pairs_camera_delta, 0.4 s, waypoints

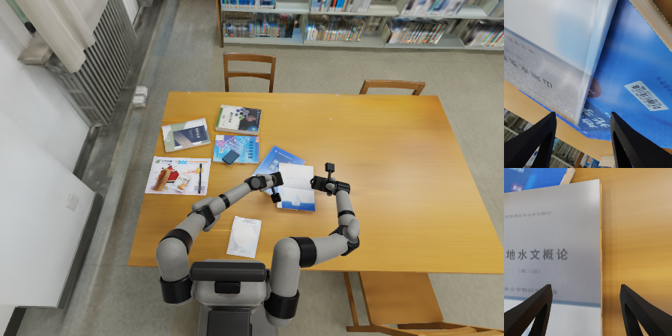R 334 76 1387, -25 -8 96, 94 23 27, 56. L 127 63 1393, 35 2 94, -90 27 33, 46. Camera 1287, 2 -52 -85

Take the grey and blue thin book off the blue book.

R: position x=-13 y=+21 z=+27 rotation rx=-1.1 ry=+0.2 rz=+1.1 grip=-1 | L: position x=+14 y=+8 z=+12 rotation rx=-1.8 ry=+3.0 rz=+2.6 grip=-1
